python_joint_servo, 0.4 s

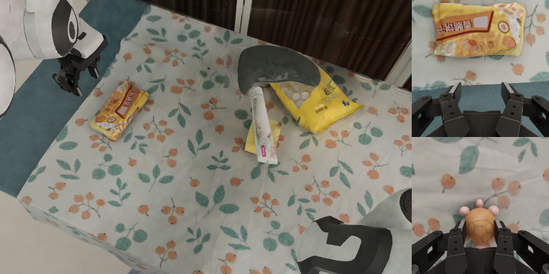R joints 5 10 -4 -156 4 166 40, 391 -251 33, -1 0 -100, -100 -3 1, 36. L joints 12 28 11 -116 -10 141 80, 551 472 72, -2 -3 -100, -100 9 2, 58. Camera 123 -48 865, 45 19 -87, 40 -92 0
right.servo_j([0.086, 0.179, -0.078, -2.727, 0.068, 2.890, 0.706])
right.gripper.move(0.036)
left.servo_j([0.204, 0.489, 0.190, -2.021, -0.177, 2.465, 1.388])
left.gripper.move(0.058)

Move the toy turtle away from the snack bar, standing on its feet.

right.servo_j([0.093, 0.225, -0.073, -2.712, 0.082, 2.933, 0.724])
right.gripper.move(0.061)
left.servo_j([0.210, 0.577, 0.159, -2.021, -0.210, 2.564, 1.399])
